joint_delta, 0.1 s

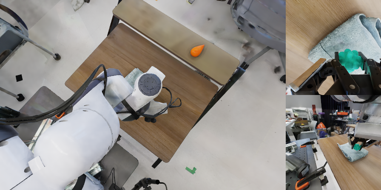R joints -41 35 28 -122 -9 157 -58, 587 -86 59, 12 19 -97, -75 66 3, 42. Camera 381 -259 948, 22 18 -96, 64 -77 0

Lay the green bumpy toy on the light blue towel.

R506519488515491526500460
